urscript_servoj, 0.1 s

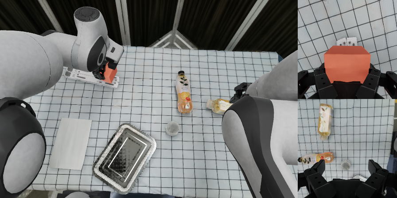R joints 0 -41 0 -153 -1 113 45, 337 -251 313, 4 -2 -100, -100 -2 -4, 85. L joints -3 18 -3 -123 4 142 52, 569 205 108, 1 3 -100, -96 27 0, 65. Camera 167 0 845, 36 1 -93, 8 -100 2
servoj([0.0039, -0.7222, -0.0019, -2.6654, -0.0179, 1.9776, 0.7804]) # right
rq_move(0) # right
servoj([-0.0455, 0.3102, -0.0446, -2.1543, 0.0709, 2.4750, 0.9162]) # left
rq_move(61) # left

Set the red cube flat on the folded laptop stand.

servoj([0.0463, 0.3102, -0.0093, -2.1110, 0.0069, 2.4190, 0.9976]) # left
rq_move(182) # left
